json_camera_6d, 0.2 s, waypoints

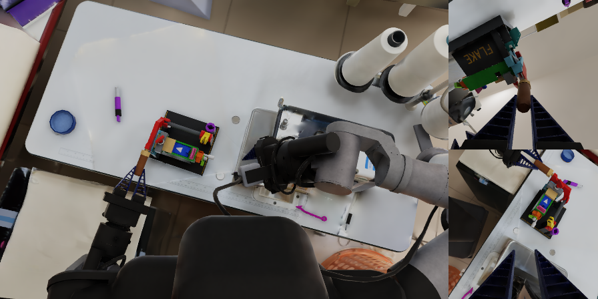R 55 39 928, -58 13 80, -27 -96 -4, 31. L -231 58 1045, 30 -93 23, -87 -37 -34, 22. Camera 1159, 0 -18 -98
{"right": {"position": [0.055, 0.039, 0.928], "rotation": [-0.768, 0.241, -0.594, -0.268, -0.962, -0.044], "gripper": 0.031}, "left": {"position": [-0.231, 0.058, 1.045], "rotation": [-0.400, 0.097, 0.911, -0.866, -0.365, -0.342], "gripper": 0.022}}

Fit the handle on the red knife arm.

{"right": {"position": [0.055, 0.039, 0.928], "rotation": [-0.768, 0.240, -0.594, -0.268, -0.962, -0.043], "gripper": 0.031}, "left": {"position": [-0.232, 0.058, 1.045], "rotation": [-0.642, 0.017, 0.767, -0.719, -0.360, -0.594], "gripper": 0.015}}
